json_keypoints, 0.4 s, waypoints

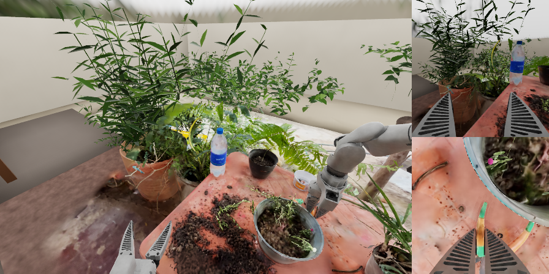R 457 -416 44, -1 -1 -100, 50 86 -1, 16. L 357 209 137, 99 0 -14, 0 -100 0, 119. Base. Camera 48 24 685, 84 0 -54, 0 -100 0
{"right": {"points": [457.2, -414.9, 163.8, 447.5, -431.1, 43.9, 465.7, -399.9, 43.6]}, "left": {"points": [238.3, 208.8, 153.9, 357.0, 139.1, 136.9, 357.3, 278.1, 136.9]}, "base": [0.0, 0.0, 0.000]}

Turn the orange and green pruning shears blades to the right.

{"right": {"points": [459.9, -429.8, 169.4, 451.0, -441.8, 49.4, 469.6, -419.1, 49.4]}}
